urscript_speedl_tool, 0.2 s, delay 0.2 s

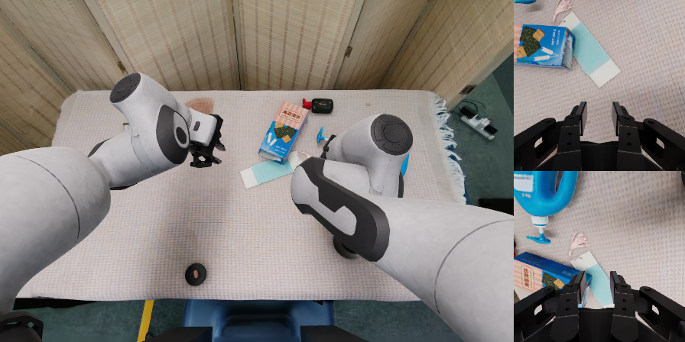R 160 680 314, -12 95 28, -22 25 -94, 29. L -125 679 355, 35 93 8, -28 19 -94, 29. Camera 857, -2 91 40, 100 2 0

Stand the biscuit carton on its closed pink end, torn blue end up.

speedl(in_tool([-0.030, -0.060, 0.097, 0.15, -0.09, 0.13]), a=5) # right
rq_move(166) # right
speedl(in_tool([-0.004, -0.109, 0.097, 0.12, 0.15, 0.15]), a=5) # left
rq_move(166) # left
